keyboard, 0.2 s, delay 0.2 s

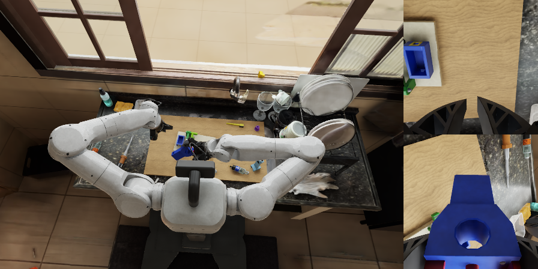R -53 1035 470, -66 69 28, -60 -72 35, 64. L -200 1048 585, 6 96 28, -99 2 16, 20. Camera 1209, 1 88 47, 100 -1 0

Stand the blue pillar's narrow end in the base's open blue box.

R> a1 r3 w6 i4 q6 l3 x42 L> x1
